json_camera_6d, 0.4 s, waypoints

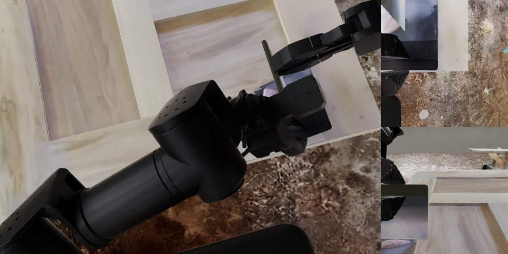R 156 -108 707, -86 34 39, 45 14 88, 20. L 200 15 772, 55 8 83, 25 93 -26, 20. Camera 797, 0 -28 -96
{"right": {"position": [0.156, -0.108, 0.707], "rotation": [-0.246, -0.931, 0.270, 0.450, 0.137, 0.882], "gripper": 0.020}, "left": {"position": [0.200, 0.015, 0.772], "rotation": [0.794, -0.355, -0.493, 0.252, 0.931, -0.264], "gripper": 0.020}}

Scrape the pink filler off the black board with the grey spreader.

{"right": {"position": [0.169, -0.106, 0.722], "rotation": [-0.247, -0.931, 0.270, 0.450, 0.136, 0.882], "gripper": 0.000}, "left": {"position": [0.200, 0.015, 0.772], "rotation": [0.794, -0.354, -0.494, 0.251, 0.931, -0.264], "gripper": 0.000}}
